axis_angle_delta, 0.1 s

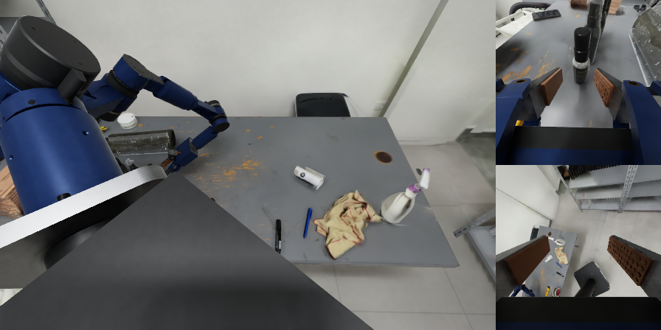R 254 -503 769, 59 2 -81, -51 -76 -39, 75. L 229 701 88, -62 50 -61, 63 78 0, 46. Base. Head 40 51. Camera 6 39 871, 47 41 -78, 65 -76 -1

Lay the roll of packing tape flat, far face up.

right position: 0.0 0.0 0.0; rotation: 0.65 0.67 0.37 0.1
left position: 0.7 -0.6 0.7; rotation: -0.91 0.31 -0.27 0.1; gripper: 4.7
head: -0.1 0.1
